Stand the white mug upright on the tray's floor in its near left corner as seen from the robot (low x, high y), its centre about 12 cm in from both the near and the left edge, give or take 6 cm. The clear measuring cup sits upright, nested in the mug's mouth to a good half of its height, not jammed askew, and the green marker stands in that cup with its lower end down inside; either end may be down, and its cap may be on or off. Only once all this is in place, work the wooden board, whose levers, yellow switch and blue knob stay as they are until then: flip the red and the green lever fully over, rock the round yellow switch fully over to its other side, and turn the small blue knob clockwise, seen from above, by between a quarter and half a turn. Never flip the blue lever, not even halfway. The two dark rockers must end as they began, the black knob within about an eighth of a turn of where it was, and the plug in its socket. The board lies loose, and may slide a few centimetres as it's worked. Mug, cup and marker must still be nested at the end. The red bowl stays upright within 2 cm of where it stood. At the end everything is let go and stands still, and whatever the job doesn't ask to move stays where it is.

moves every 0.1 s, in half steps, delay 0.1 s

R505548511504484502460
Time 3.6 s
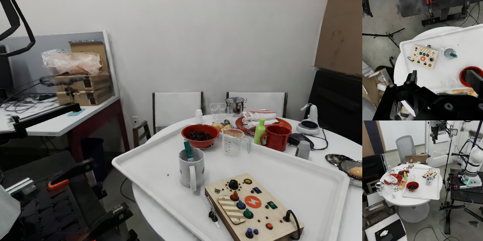C523 R502464351501598480444517581083e406396292

R511598522505468504460
R512642531509454506460
R513664535510448507460
R512670536512446509469
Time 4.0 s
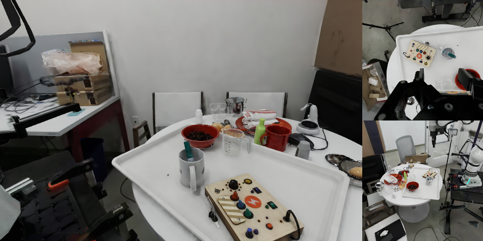C523 R504477353503598483433515573056e408396293

R512666536512444509478
R513662538513444508488
R514660539513444508500
R515660541513444508500
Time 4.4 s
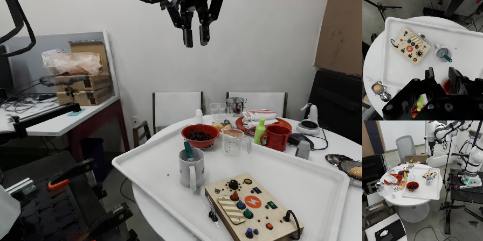C523 R506502358504599488415509552030e415396297

R515660541513444508500
R518662541513444508500
R520664540513444508500
R519662536510450507500
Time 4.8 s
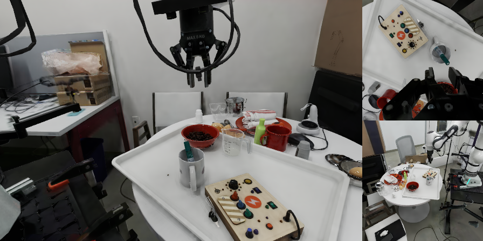C523 R508526364502600495404503527030e426398306

R519660533509456506500
R518640524505470504500
R517622517503482500500
R518594514503492500500
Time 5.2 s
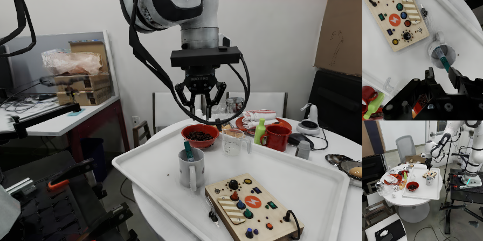C523 R508549367500600499400500507030e440404317

R518572514
R516552515
R515540514
R515530514
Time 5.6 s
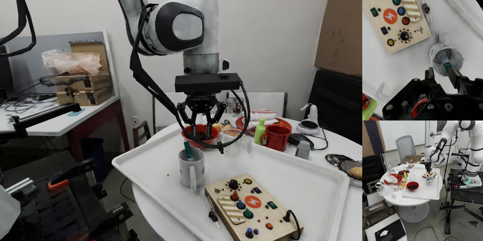C523 R508560367499600499400499505030e447409322

R514524512
R514514509
R514508509
R513502511
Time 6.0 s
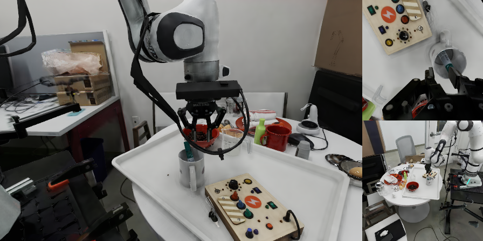C523 R509564367499600499400499505030e449411324

R513500511
R513500511
R512500509
R510500507
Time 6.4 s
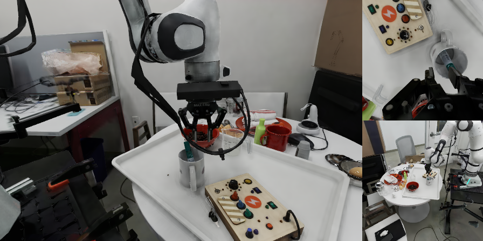C523 R509564368499600499400499505030e450411325

R506502505
R502502503
hold
hold
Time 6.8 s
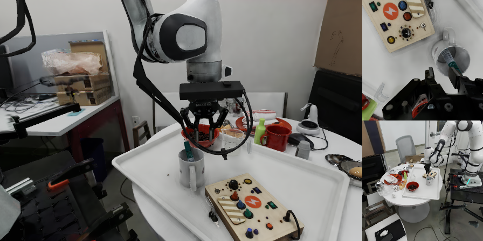C523 R511564368500600500400500505030e450412325

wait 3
R499518498
R500538497
R500554497
R500562497
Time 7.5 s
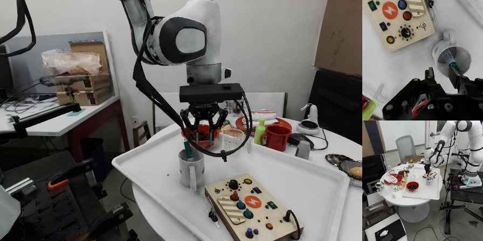C523 R510565369500600500400500505030e451412325

R502554499
R504546502
R504536502
R504528502
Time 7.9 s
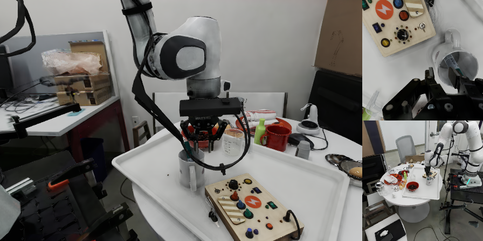C523 R510574368500600500400500505030e456417329

R504522502
R504518502
R504518502
R503518500
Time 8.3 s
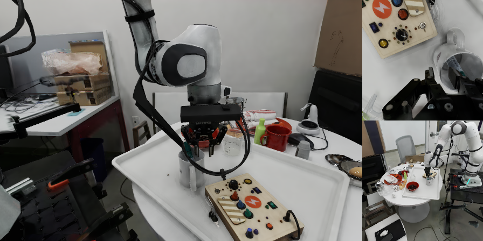C523 R510578368500600500400500505030e458420330

R501518502
R501516502
R501512502
R501506502
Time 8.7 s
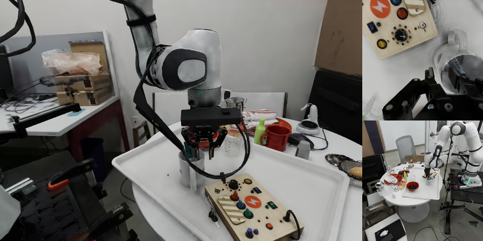C523 R510580368499600500400499505030e459421331

hold
hold
hold
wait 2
R500502500500500500470
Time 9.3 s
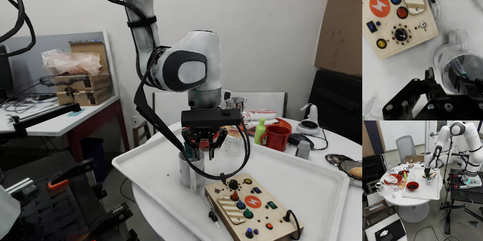C523 R511580368500600500400500505030e459422331

R500502500500500500470
R500502500500500500474
R500500500500500500483
R502500499500500500493
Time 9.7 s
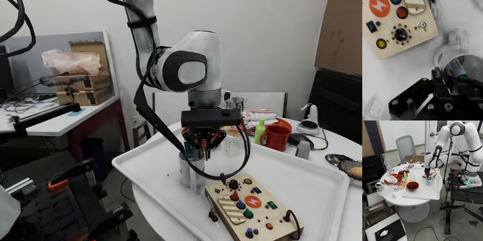C523 R510580368500600500400500505007e459422331

R502500499500500500495
R502500499500500500495
R502500499500500500495
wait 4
R496460508
R490422517500504500495
R475422543500512500495
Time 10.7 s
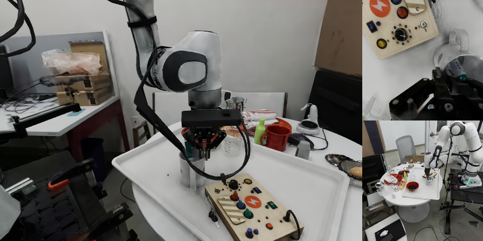C523 R511580368500600500400500505005e459421331

R459426565498522501495
R442444580498528501495
R425460580497532502495
R419472572497534502495
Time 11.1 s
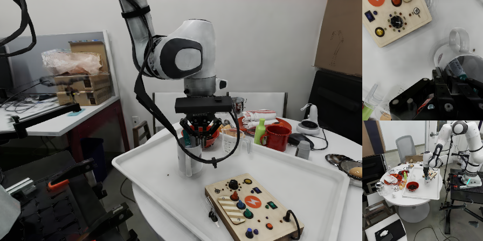C523 R507574378501600502401500512005e454418332

R421476558494534502495
R414476536494534502495
R406476517496534501495
R402476502496532501495
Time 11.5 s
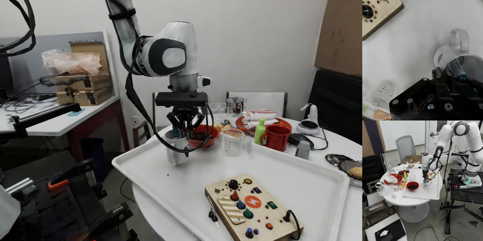C523 R496574388500600502403500526005e449418337

R399474495497530500495
R404470494499530498495
R427468492499524498495
R440474489500520497495
